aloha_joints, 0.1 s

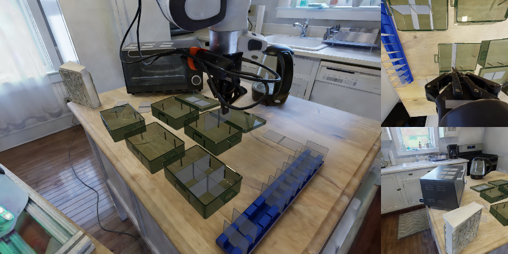R joints -26 20 -12 -114 10 136 -22, 495 -371 110, 7 0 -100, 36 93 3, 2. Camera 9 -560 384, 71 45 -54, 52 -85 -4
[-0.451, 0.354, -0.215, -1.992, 0.166, 2.371, -0.385, 0.02]

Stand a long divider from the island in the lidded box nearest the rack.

[-0.451, 0.379, -0.213, -1.963, 0.187, 2.345, -0.398, 0.00]
